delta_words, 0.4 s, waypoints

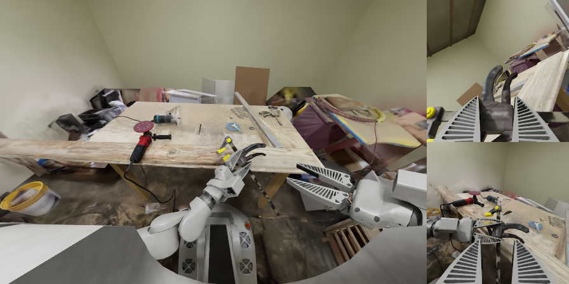R 253 314 201, -61 35 71, 72 -13 68, 58. L 142 417 354, 65 -1 76, 56 68 -47, 62. Base. Camera 552, 0 67 74, 100 0 0

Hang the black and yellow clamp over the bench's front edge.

R left 1 near 4 ccw 2 close 4 L right 18 down 1 near 37 tipaway 14 cw 13 tipleft 6 close 41 B500500500
